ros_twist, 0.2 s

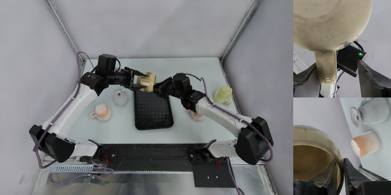R 309 0 228, 62 66 -43, -31 -29 -90, 8. L 282 36 331, 34 -80 -49, 67 -16 73, 43. Camera -119 12 854, 51 2 -86, 1 -100 -2

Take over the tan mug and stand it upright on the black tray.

right_twist: {linear: {x: 0.000, y: 0.001, z: -0.004}, angular: {x: 0.00, y: 0.00, z: 0.00}}
right_gripper: {position: 0.000}
left_twist: {linear: {x: -0.039, y: 0.024, z: 0.000}, angular: {x: 0.06, y: 0.11, z: -0.05}}
left_gripper: {position: 0.043}
